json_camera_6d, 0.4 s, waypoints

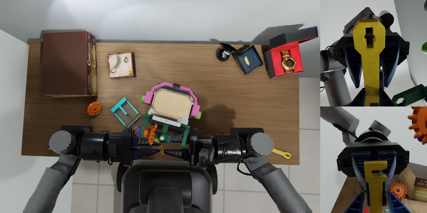R 11 124 690, -100 -1 4, 0 -98 -20, 25. L -10 127 674, 100 1 -4, 0 -98 -20, 13. Camera 858, -4 -6 -100
{"right": {"position": [0.011, 0.124, 0.690], "rotation": [-0.038, 0.198, -0.979, 0.004, -0.980, -0.198], "gripper": 0.025}, "left": {"position": [-0.010, 0.127, 0.674], "rotation": [0.038, -0.203, 0.978, 0.001, -0.979, -0.203], "gripper": 0.013}}

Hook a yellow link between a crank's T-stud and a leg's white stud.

{"right": {"position": [0.019, 0.124, 0.689], "rotation": [-0.039, 0.198, -0.979, 0.003, -0.980, -0.198], "gripper": 0.026}, "left": {"position": [-0.011, 0.126, 0.674], "rotation": [0.037, -0.204, 0.978, 0.000, -0.979, -0.205], "gripper": 0.000}}
